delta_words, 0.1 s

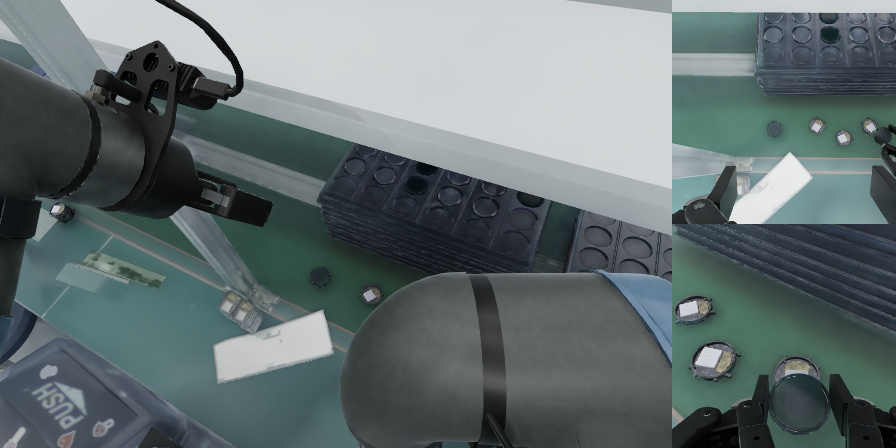R 87 785 242, -12 62 78, 99 0 16, 43. L -173 377 284, 21 89 40, 89 0 -46, 88. Camera 833, -13 84 53, 99 15 0

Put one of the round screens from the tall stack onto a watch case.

R left 3 down 4 away 19 tipaway 0 close 40
